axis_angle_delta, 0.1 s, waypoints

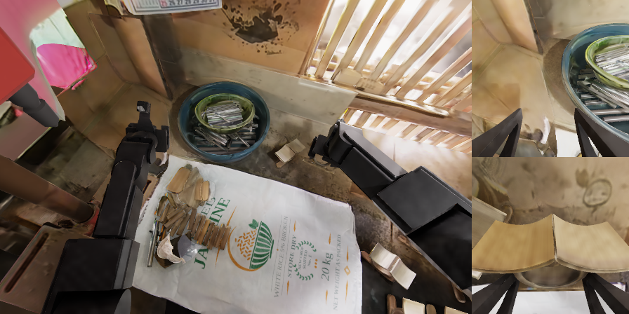R 564 -271 110, 13 -3 -99, -40 -91 -3, 67. L 613 265 214, 85 6 -52, -1 -99 -13, 57. Base. Camera 218 24 726, 50 -1 -87, 0 -100 1

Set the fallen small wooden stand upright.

right position: 0.6 -0.8 -0.2; rotation: -0.17 -0.92 0.35 12.9; gripper: 2.6
left position: 0.0 0.0 -0.1; rotation: 0.68 -0.57 -0.45 0.7; gripper: 5.8
base: 0.0 0.0 -0.1
